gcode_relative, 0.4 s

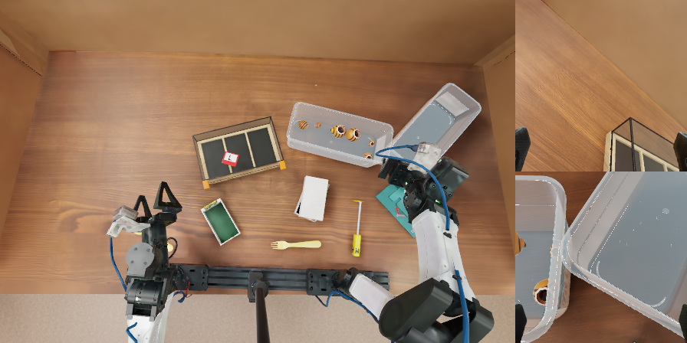R 350 -409 117, 65 -15 -75, -22 -97 0, 94. L 228 286 176, 95 25 -19, 31 -76 58, 94. Camera 156 9 862, 20 0 -98, 4 -100 0

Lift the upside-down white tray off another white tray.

T1 G91 G1 X-17.9 Y44.5 Z3.0 A-0.4 B-0.2 C0.9 S94.2
